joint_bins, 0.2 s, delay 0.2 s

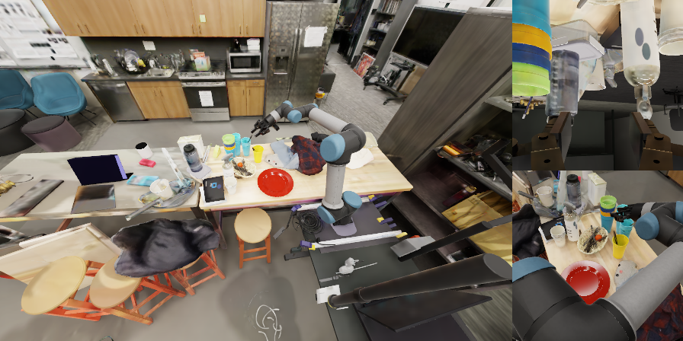R joints -164 -69 76 -89 -27 82, 511 -500 295, 84 30 -45, -34 94 1, 42. Camera 662 436 980, -11 -65 -75, -99 16 0

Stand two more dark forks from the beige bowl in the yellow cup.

139 126 137 109 106 99 126
